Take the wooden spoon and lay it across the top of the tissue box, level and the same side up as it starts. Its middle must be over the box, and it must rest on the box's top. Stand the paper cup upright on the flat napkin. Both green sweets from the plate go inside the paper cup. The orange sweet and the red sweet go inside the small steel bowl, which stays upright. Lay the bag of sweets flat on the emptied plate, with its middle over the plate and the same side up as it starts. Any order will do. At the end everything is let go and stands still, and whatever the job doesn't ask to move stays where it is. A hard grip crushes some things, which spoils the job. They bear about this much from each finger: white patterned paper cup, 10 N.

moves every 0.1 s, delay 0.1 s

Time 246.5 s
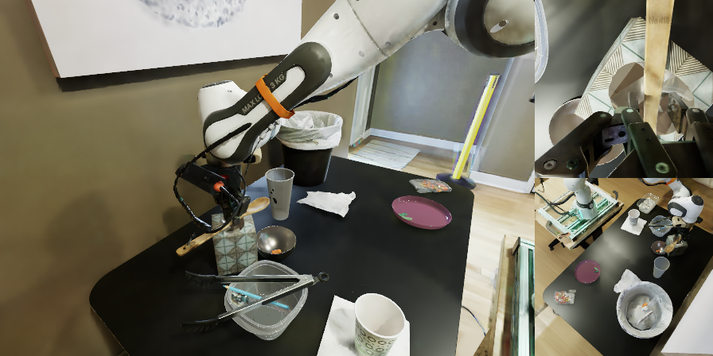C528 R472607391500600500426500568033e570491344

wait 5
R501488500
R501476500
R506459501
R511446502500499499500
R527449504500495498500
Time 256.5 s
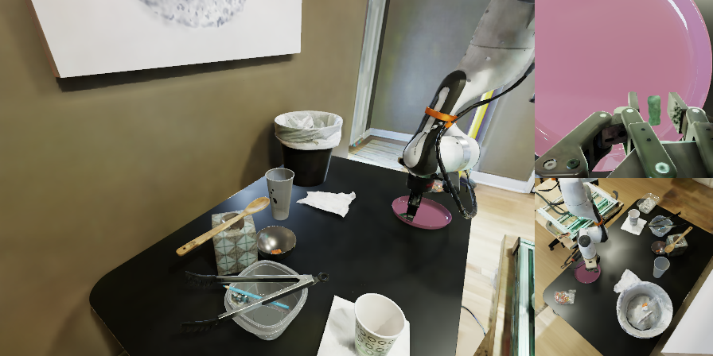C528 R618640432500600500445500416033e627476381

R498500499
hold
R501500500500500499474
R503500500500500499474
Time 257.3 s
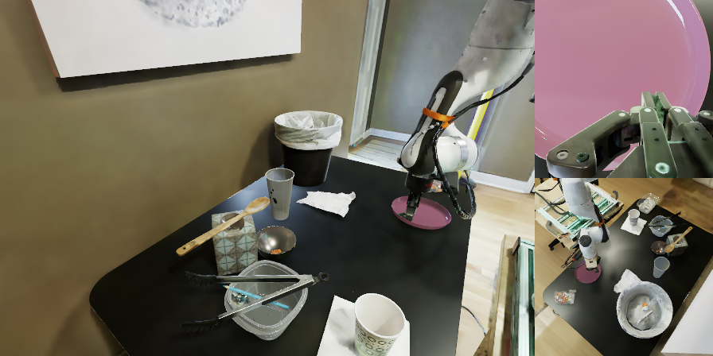C528 R618640432500600500444500417008e626476380

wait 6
R500493500
R500486500
R500471500
R500456499
R501459497
R501467494
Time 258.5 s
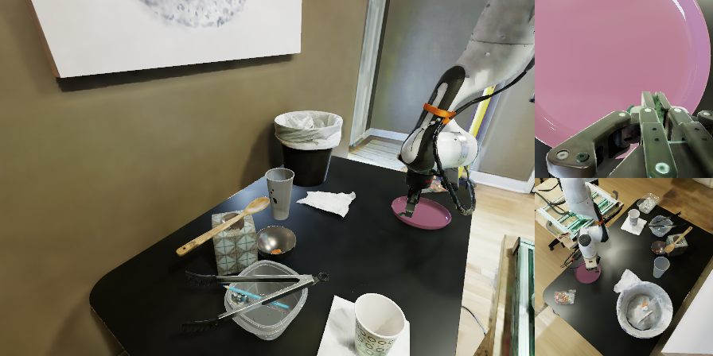C528 R617634434500600501444501417008e626473378

R502479491
R502488489
R502493490
R501494493
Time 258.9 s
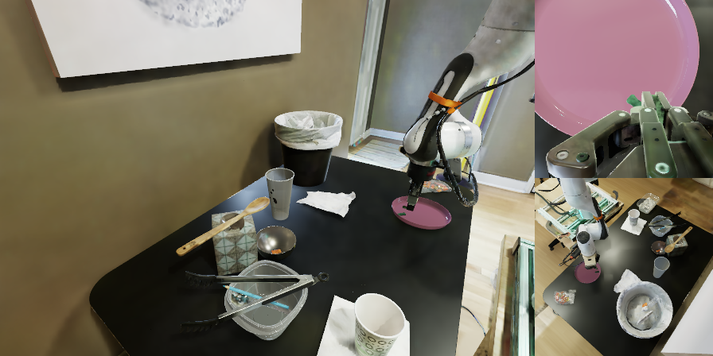C528 R618631433500600501444500417008e627469373

R501494496
R500495499
R500497500
hold
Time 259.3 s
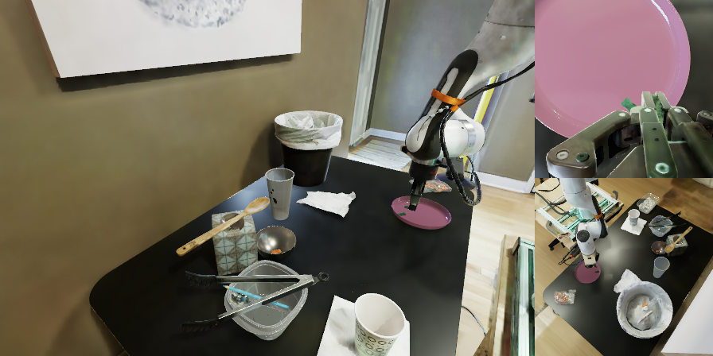C528 R618629432500600500445500417008e627468372

hold
R499502501
R499502501
R499502501
R499502501
R500502501
R500502501
R500502501
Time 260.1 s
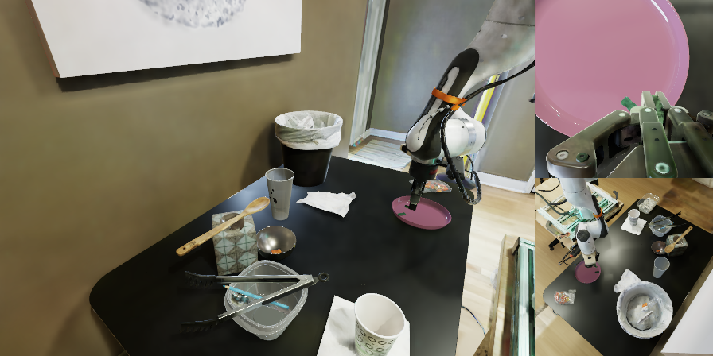C528 R618629432500600500445500417008e627468372

R500502501
R500502501
R500502501
R500502501
R500502501
R499502502
R499501502
R499500503
R499500502
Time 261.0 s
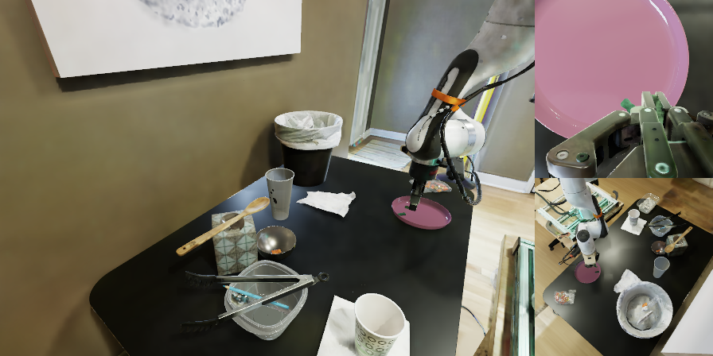C528 R618629432500600500444500417008e627468372

hold
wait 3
R494497492
R488495483
R481492473
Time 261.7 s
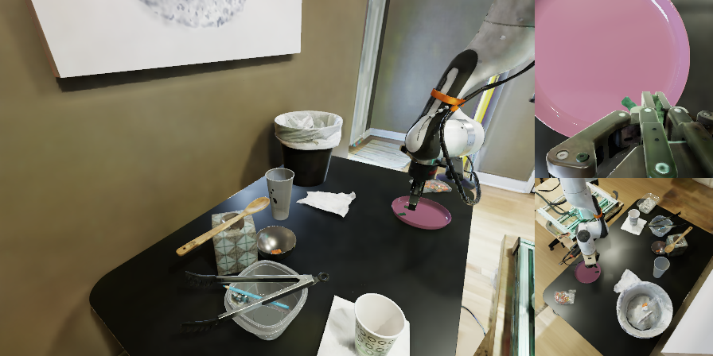C528 R617629431500600500444500417008e626468372

R478488464
R476483460
R477479458
R478477458
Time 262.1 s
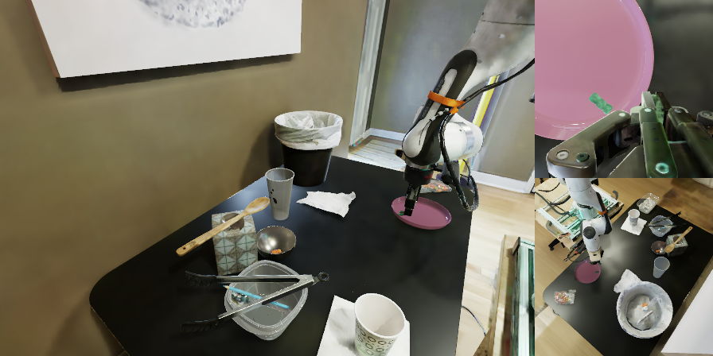C528 R609629422500600499445499417008e623466368

R479477458
R480478458
R480478458
R481479459
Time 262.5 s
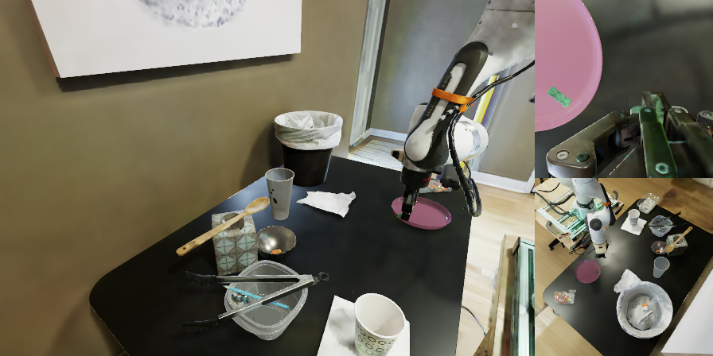C528 R601625412501600499445499417008e621462361

R481479459
R481479460
R481479460
R481479460
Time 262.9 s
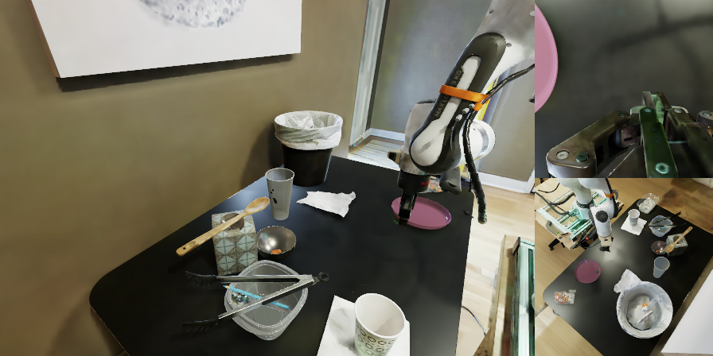C528 R594622401501600499445499417008e620458353

R482480460
R482480460
R482480460
R481481459
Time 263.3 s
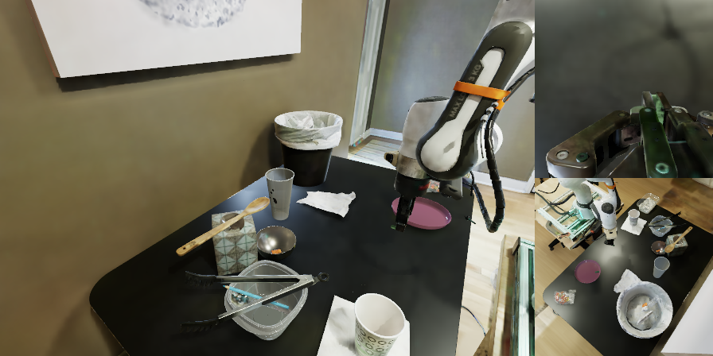C528 R587618391500600500445500417008e620456346

R481481458
R481481458
R482481458
R483481459
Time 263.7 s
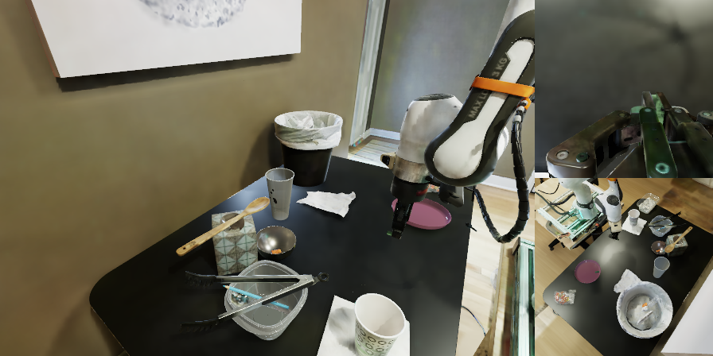C528 R579615380500600500445500417008e621454339

R483482459
R484483459
R484483459
R485484459
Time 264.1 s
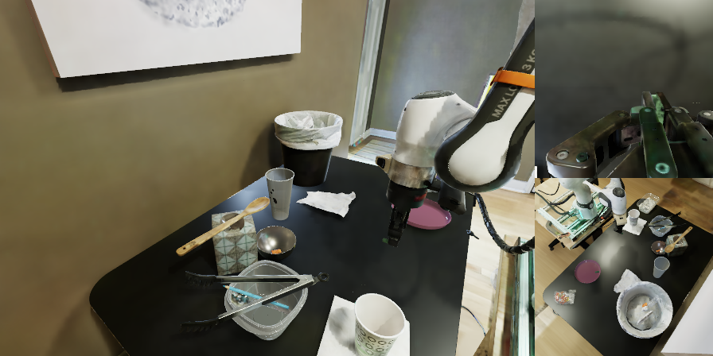C528 R571612369500600500445500416008e623452332

R485484460
R485485460
R485486460
R485486460
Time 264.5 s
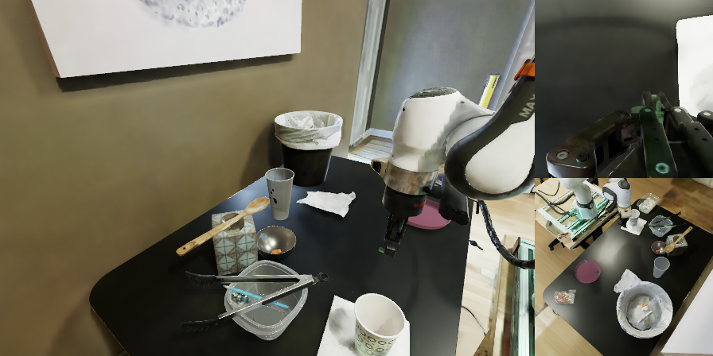C528 R564609358500600501445500416008e624451326

R485487461
R484487461
R483487462
R484488464
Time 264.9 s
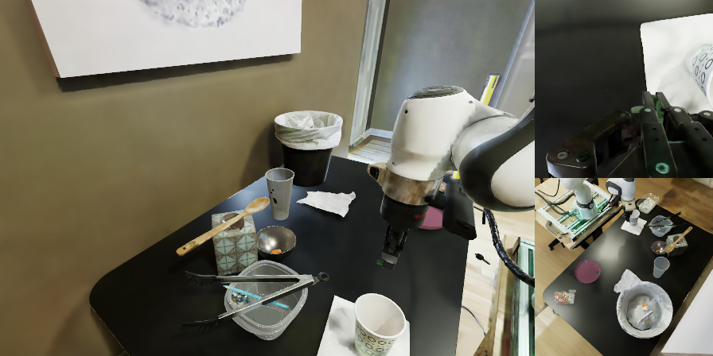C528 R558606346499600501445500416008e625451322

R484489466
R487490470
R488491473
R490492476
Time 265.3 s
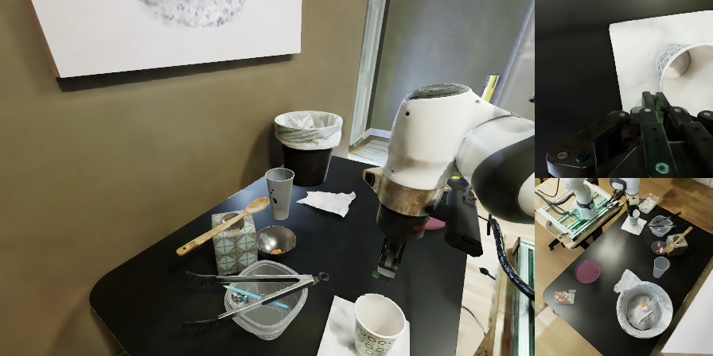C528 R552604337499600501445500416008e626451320

R491492477
R496494484
R497495485
R498496487
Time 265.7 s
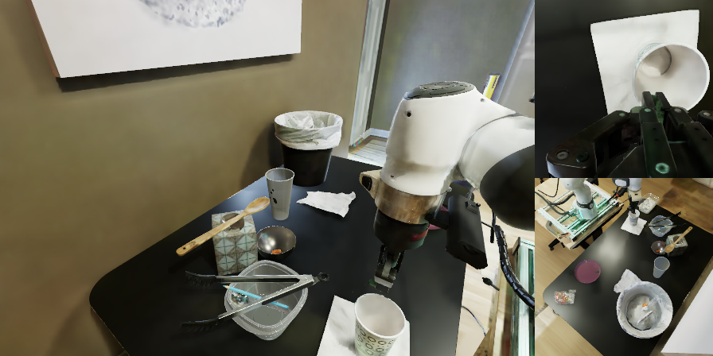C528 R549603331499600501445500416008e626451319

R499496489
R499496489
R499497489
R499497489
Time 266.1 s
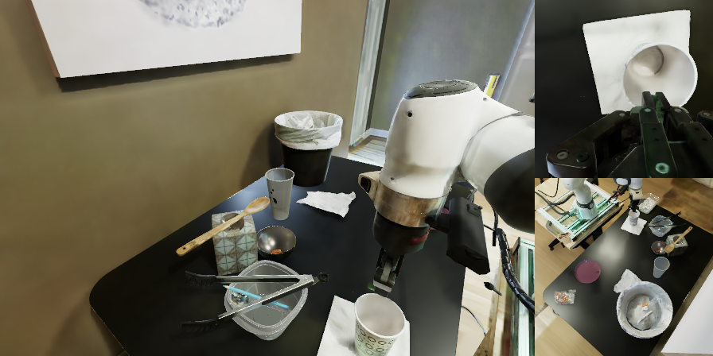C528 R548602329499600501445500416008e626451318

R499498489
R499498489
R500498490
R501499493
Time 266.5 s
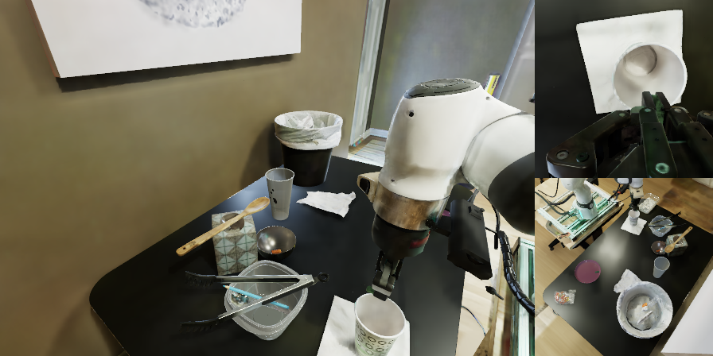C528 R546601327498600501445500416008e626451318

R502500495
R503500496
R504500497
R504501497
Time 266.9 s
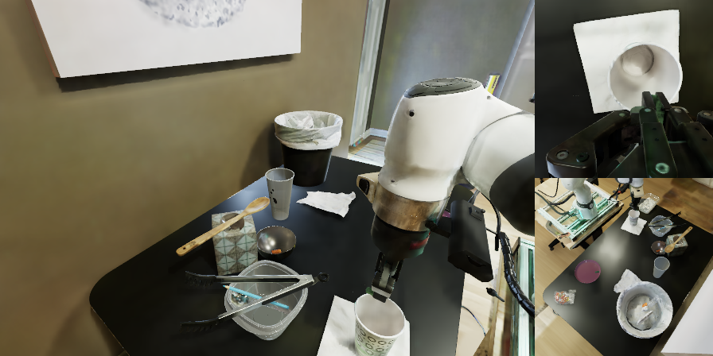C528 R546601326499600501445500416008e626451317

R503500497
R501500498
hold
hold
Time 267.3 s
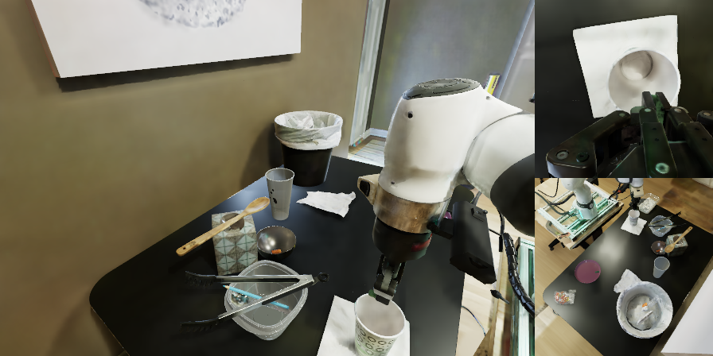C528 R547601325500600500444500417008e626451317

R500500502
R501500502
R501500502
R501500502
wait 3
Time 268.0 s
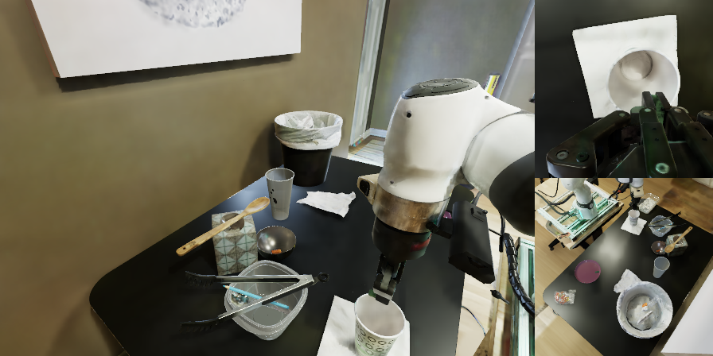C528 R547601325500600500444500417008e626451317

hold
R502508500
R503516500
R503524500
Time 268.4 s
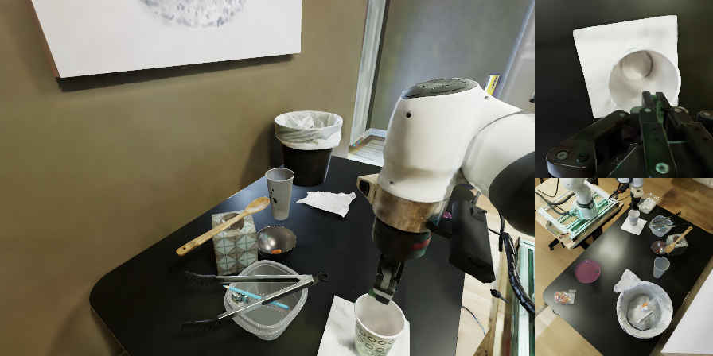C528 R547602325501600500444500417008e624451318

R502530500
R500531500
R499531498
R498528497
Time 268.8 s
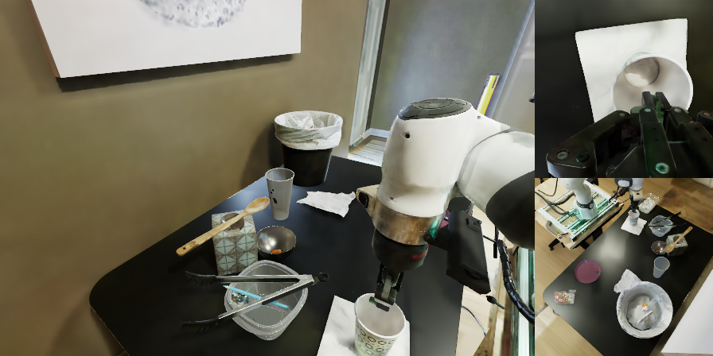C528 R549609326501600501446502416008e618452322

R497526496
R495523497499502502500
R494520497499502502500
R494516496499502502500
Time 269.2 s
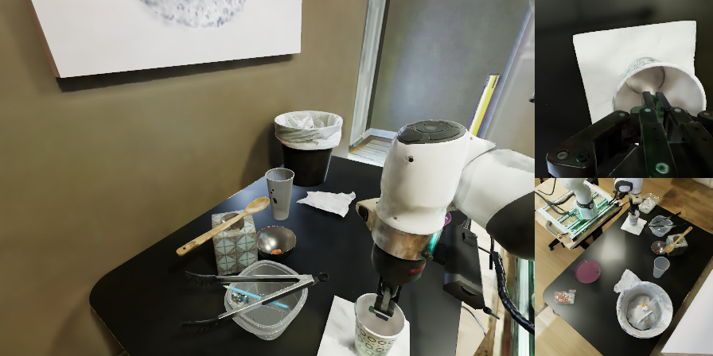C528 R549615326501600501446502416008e611455328

R494514494
R494512493
R495511493
R495511493
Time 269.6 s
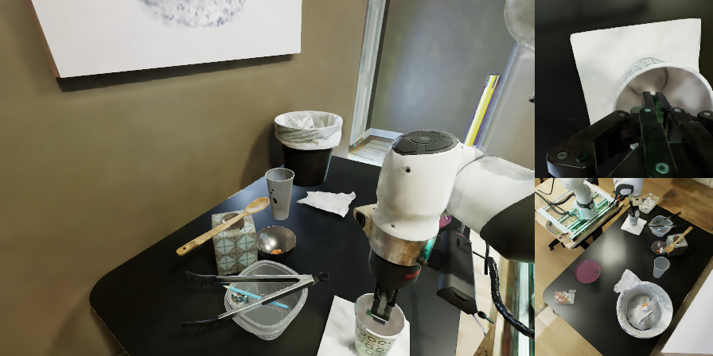C528 R549618327502600501446501416008e607456331

R496512494
R496510494
R496508494
R496505494
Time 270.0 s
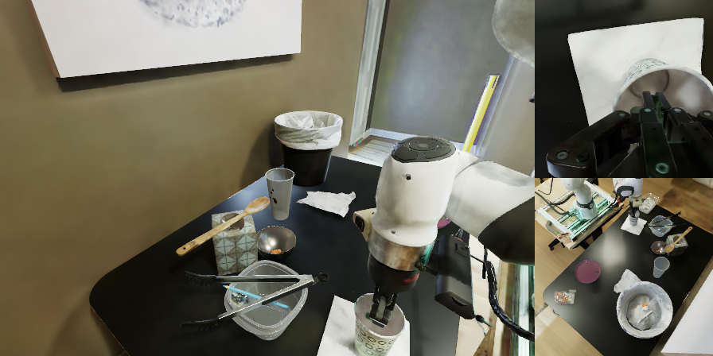C528 R549620327502600501446501416008e604458331

R496504494
R496503494
R496503494500502502508
R497502494499502501508
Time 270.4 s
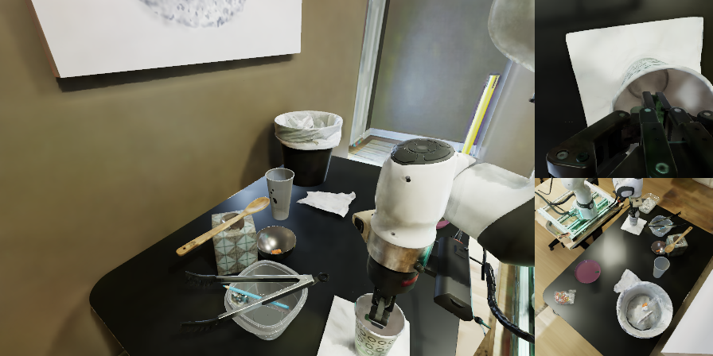C528 R548621326501600501446501416010e603458332

R498502496499501501507
R499501498
hold
hold
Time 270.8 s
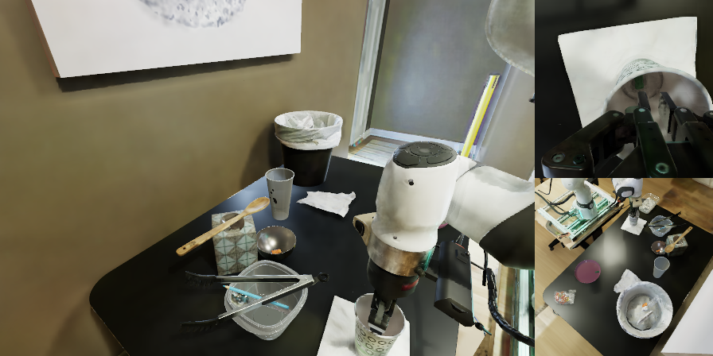C528 R548621325500600500445500417017e603458332

hold
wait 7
R500487501
R500476501
R502456503
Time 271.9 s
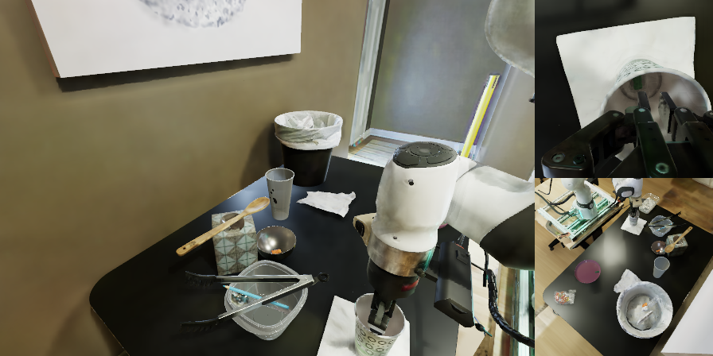C528 R547620324499600498444498417017e605457330

R506439507
R515438516503496499519
R521443523504494499519
R530458534504492499515
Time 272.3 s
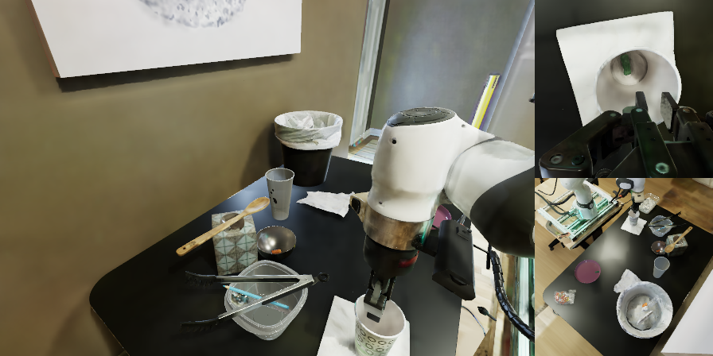C528 R545606326499600497444497417030e618453322

R534471540503491499506
R536480543502491499500
R529487532500493499500
R528493532499492499500
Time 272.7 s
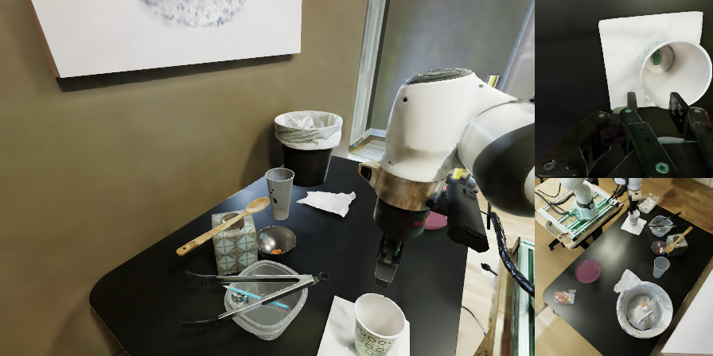C528 R552599338499600501450500413036e630451315

R529497533499490499500
R531499537499489499500
R526500530499491499500
R526503531499491499500
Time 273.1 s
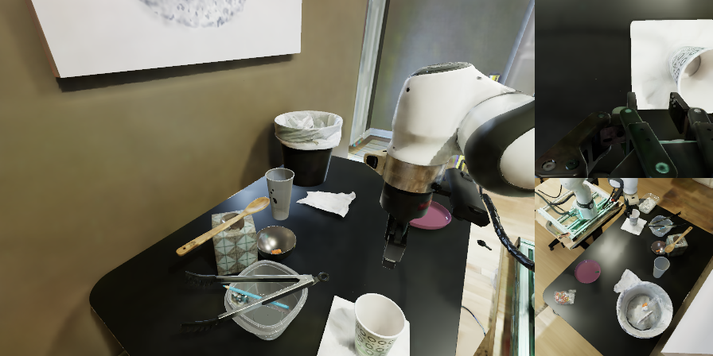C528 R559599347499600500457500410036e634450315

R526507533500490499500
R529510538500489500500
R524510531500490500500
R524513531500490500500
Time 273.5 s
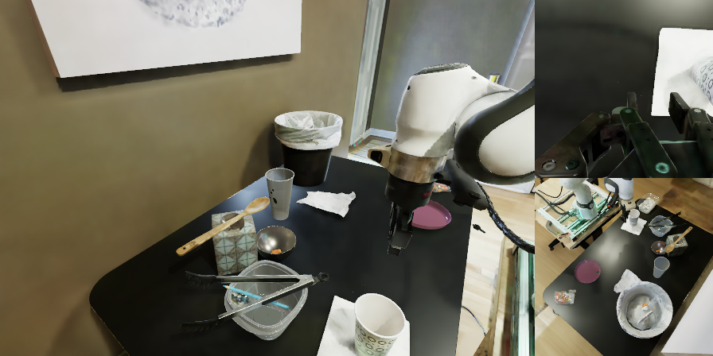C528 R565600357500600500464500407036e634450317

R524515532500489500500
R526517537500489500500
R522515530499491500500
R520515529499491499500
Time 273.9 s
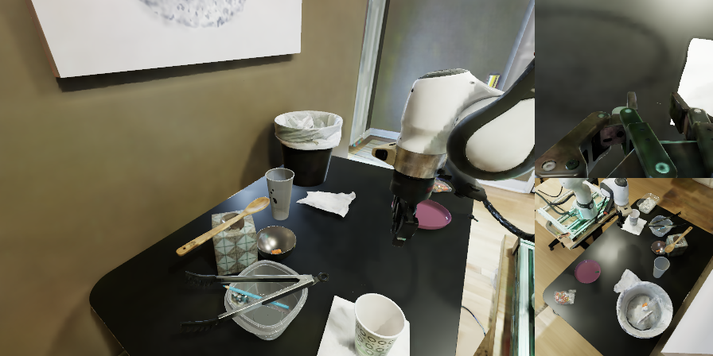C528 R572603367500600501471501404036e632450321

R519514528499491499500
R519514531499490500500
R520515534499490500500
R520515535499490500500
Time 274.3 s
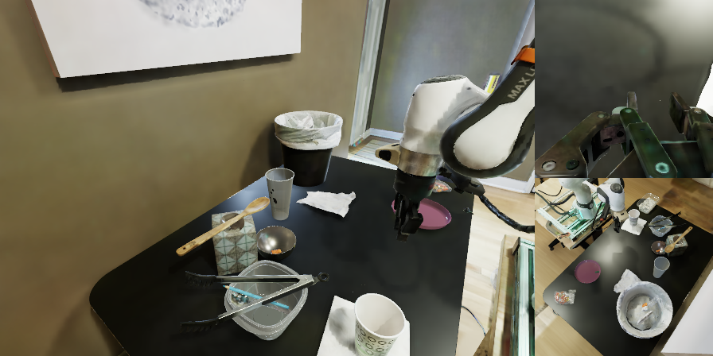C528 R577606374500600501478501402036e629451327

R520516536499490500500
R519516536499490500500
R520516536499489500500
R520516536500489499500
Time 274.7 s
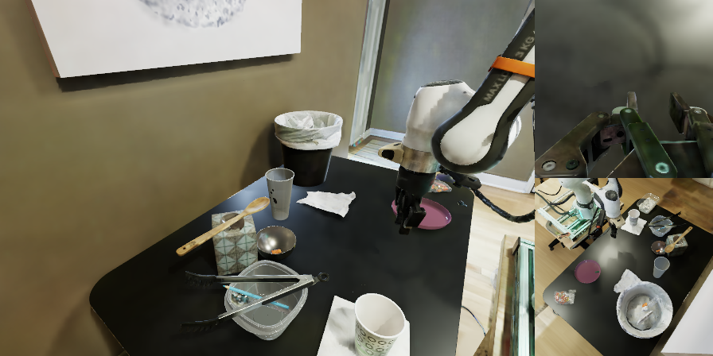C528 R583610384499600500486500401036e627452334

R520516536500489499500
R520516536500490499500
R520516536499490500500
R520516537499490500500
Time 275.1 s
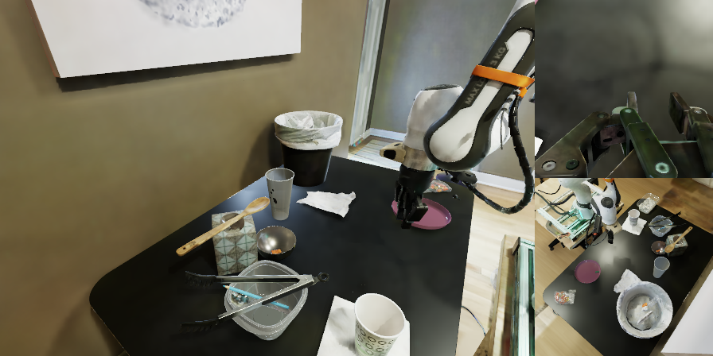C528 R589613393500600501495501400036e624453341

R520516537499490500500
R520517537499490500500
R520517536499491500500
R519517536499491501500
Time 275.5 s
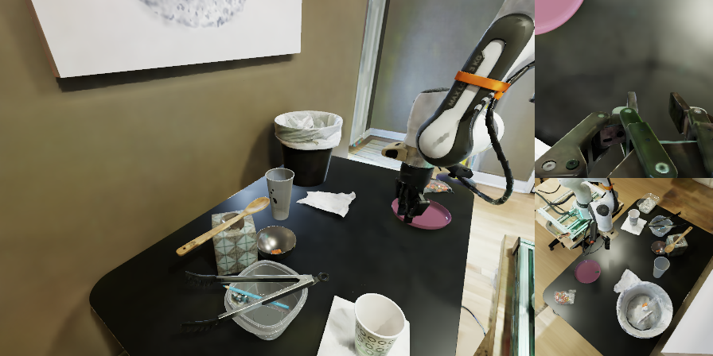C528 R595616403501600500503500400036e623456349

R519516536500491501500
R519516536500491501500
R518516536500491501500
R517516535499490501500
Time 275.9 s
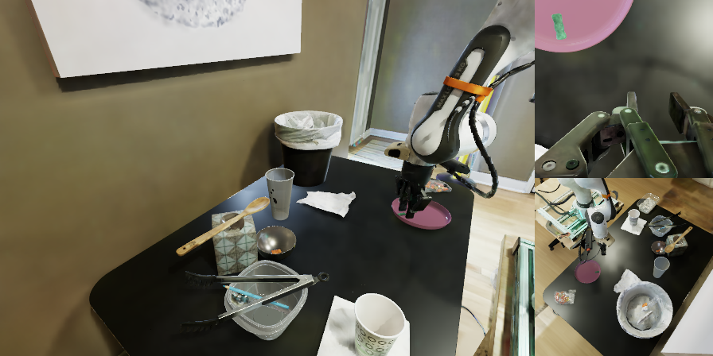C528 R602620413501600501511501401036e623459356

R516516535499490501500
R515516534499491501500
R514515533499492501500
R513514530499493501500
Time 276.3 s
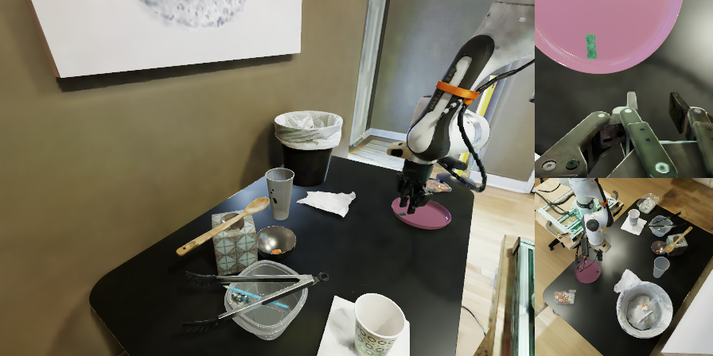C528 R608623423501600501518501402036e624463363

R512513527498493501500
R510512523498494501500
R509511521498495501500
R505509514498496500500
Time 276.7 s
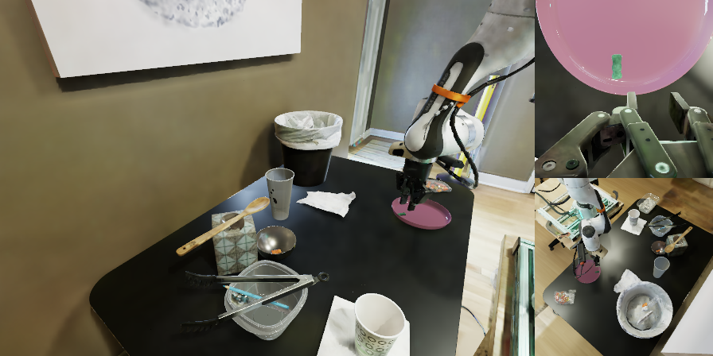C528 R612626431500600502521502402036e626466368

R504508512498496500500
R503507510497496500500
R503505508497497500500
R504505508498497501500
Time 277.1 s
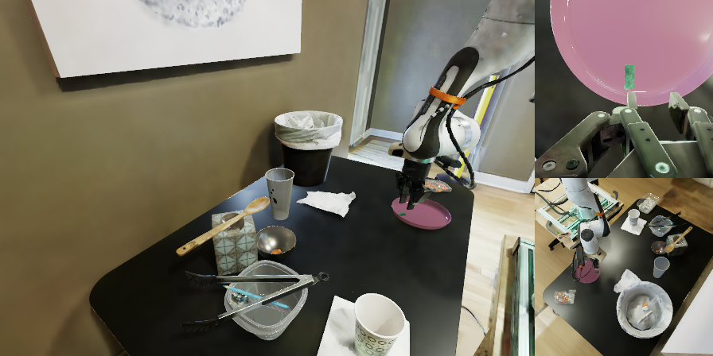C528 R613627434501600502522502403036e626468371

R505504508498497501500
R504505507498497501500
R504505507498497501500
R503505507498497501500
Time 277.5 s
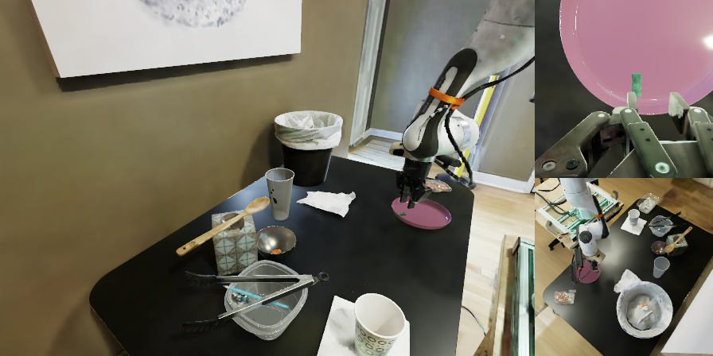C528 R615628437500600502523502403036e627469373

R501504506497497501500
R500503504497498501500
R498503502498498501500
R498502500498498501500
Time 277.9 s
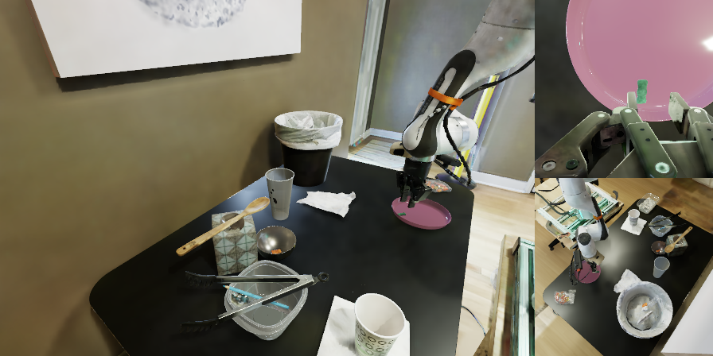C528 R616629438500600502523502403036e628470374

R497502499498497500500
R497502499498497500500
R498501499
hold
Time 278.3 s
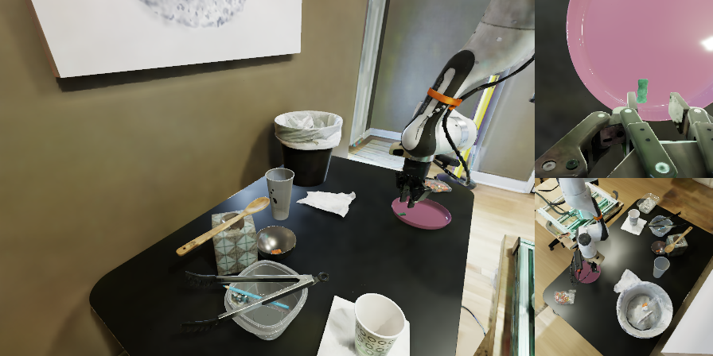C528 R616629438500600501525500403036e628470374

hold
hold
hold
hold
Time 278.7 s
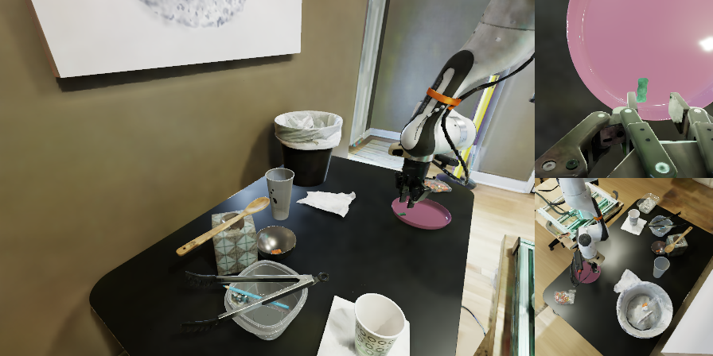C528 R616629438500600500525500403036e628470375

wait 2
R499506501500502500500
R499512502500504500500
R499517503500506500500
R499520504500507501500
R499520504501507501500
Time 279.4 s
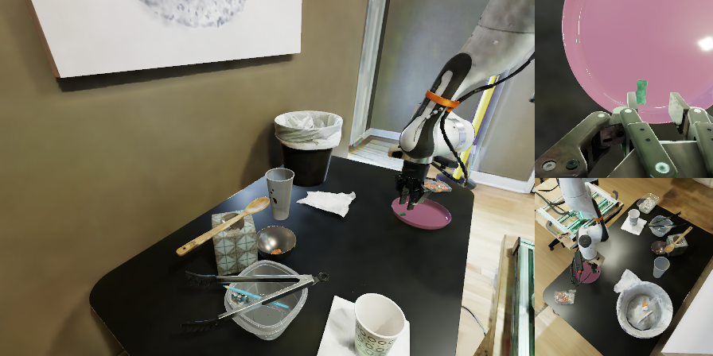C528 R616632438501600498524498403036e627472377

R498519505502506501500
R497517505502505501500
R496515505502504501500
R496514505502504501500
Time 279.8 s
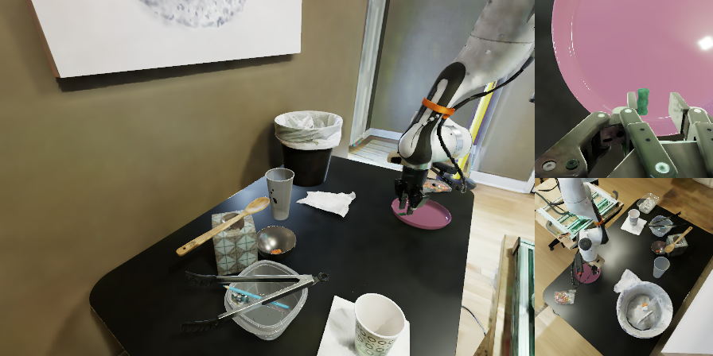C528 R616637438500600497523497403036e627475380

R497513505503504501500
R497509504503504500500
R498506504503504500500
R498503504502504500500
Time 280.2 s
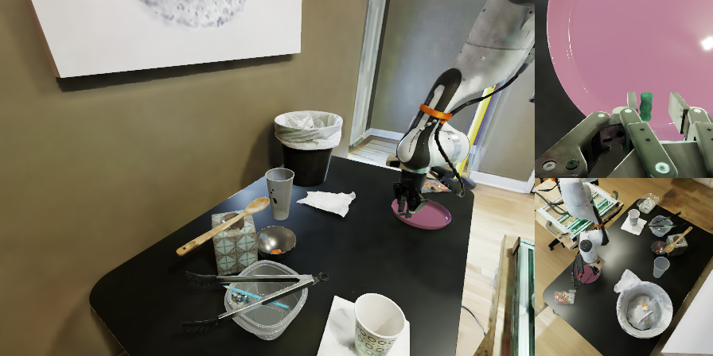C528 R616640438500600498523498403036e627478382

R497501504503504500500
R498500504503504500500
R498500503502504500500
R498500501502503500500
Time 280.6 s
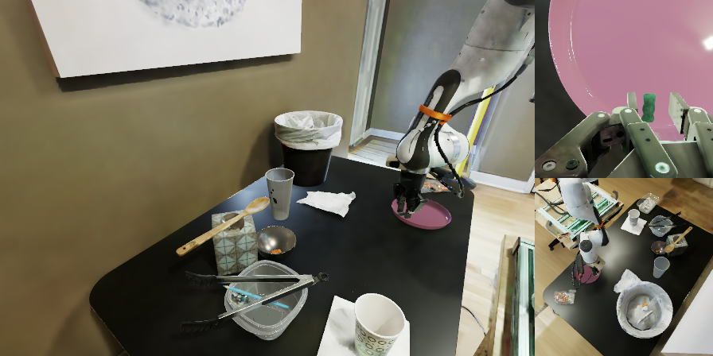C528 R616640439500600499522499402036e627478382

hold
R499500499501501500472
R500500498500501500472
R501500498500500500475
